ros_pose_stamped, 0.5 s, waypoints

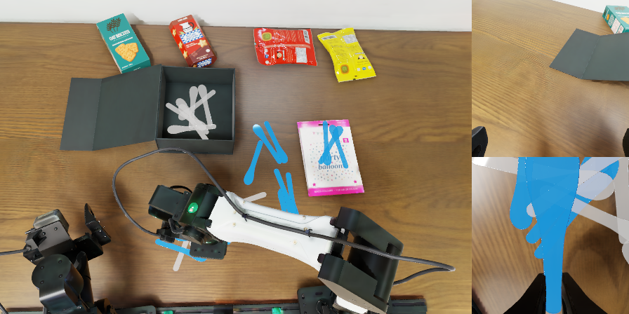R 153 21 73, -4 -6 -100, 98 -22 -3, 11. L 211 304 135, 89 25 -39, 30 -95 8, 90. Camera 31 45 924, 33 -10 -94, -11 -99 7
right_pose: {position: {x: 0.1535, y: 0.0213, z: 0.0727}, orientation: {x: 0.779, y: 0.626, z: -0.037, w: 0.011}}
right_gripper: {position: 0.0109}
left_pose: {position: {x: 0.2112, y: 0.3038, z: 0.1350}, orientation: {x: -0.821, y: -0.149, z: -0.549, w: 0.051}}
left_gripper: {position: 0.0896}

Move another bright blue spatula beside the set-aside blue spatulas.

right_pose: {position: {x: 0.1604, y: 0.0295, z: 0.0910}, orientation: {x: 0.780, y: 0.626, z: -0.009, w: 0.002}}
right_gripper: {position: 0.0000}
left_pose: {position: {x: 0.2113, y: 0.3038, z: 0.1352}, orientation: {x: -0.821, y: -0.149, z: -0.549, w: 0.051}}
